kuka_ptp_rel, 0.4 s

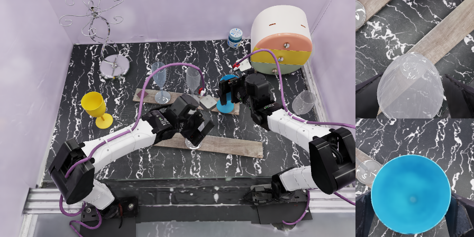R joints 19 77 39 15 -1 1, 382 -171 146, 87 30 -39, 33 -94 0, 85. L joints -56 87 64 -23 -1 0, 227 -23 139, 40 -56 -72, -82 -58 0, 82. Camera -174 47 962, 47 -1 -88, -8 -100 -3

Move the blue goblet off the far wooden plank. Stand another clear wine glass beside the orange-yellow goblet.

R: PTP_REL {A1 -0.12, A2 -3.81, A3 4.50, A4 -5.82, A5 0.01, A6 -0.16}
R: GRIP(67.6)
L: PTP_REL {A1 0.25, A2 -2.27, A3 4.30, A4 -4.56, A5 0.01, A6 -0.16}
L: GRIP(55.4)
